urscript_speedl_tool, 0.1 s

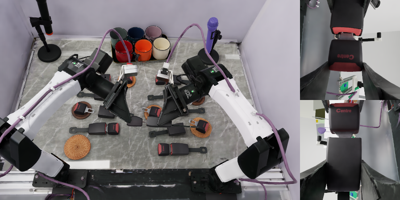R 71 637 293, -89 19 -41, 3 93 37, 50. L -24 636 298, 86 22 -46, 4 -93 -37, 50. Camera 963, 5 87 49, 100 -6 0

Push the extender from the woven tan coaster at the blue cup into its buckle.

speedl(in_tool([0.014, 0.009, 0.010, 0.00, -0.02, -0.13]), a=5) # right
rq_move(237) # right
speedl(in_tool([0.013, -0.006, 0.007, -0.02, -0.02, 0.14]), a=5) # left
rq_move(231) # left
